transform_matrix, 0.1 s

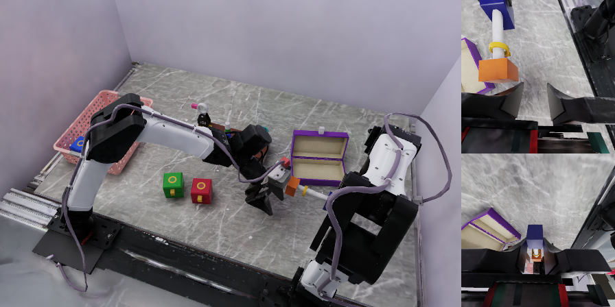R 241 -335 119, -2 0 -100, -99 14 2, 34. L 218 -182 59, -25 -82 -52, -96 28 2, 56. Camera -211 -204 799, 59 21 -78, 33 -95 -1
right matrix: -0.142 -0.990 -0.020 0.241 -0.990 0.142 0.003 -0.335 0.000 0.021 -1.000 0.119; gripper: 0.034
left matrix: -0.131 -0.960 -0.248 0.218 -0.502 0.280 -0.819 -0.182 0.855 0.018 -0.518 0.059; gripper: 0.056

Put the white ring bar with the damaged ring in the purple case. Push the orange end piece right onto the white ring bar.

right matrix: -0.021 -1.000 -0.019 0.279 -0.999 0.022 -0.025 -0.342 0.026 0.018 -1.000 0.141; gripper: 0.000
left matrix: -0.134 -0.958 -0.252 0.218 -0.496 0.285 -0.820 -0.181 0.858 0.015 -0.513 0.063
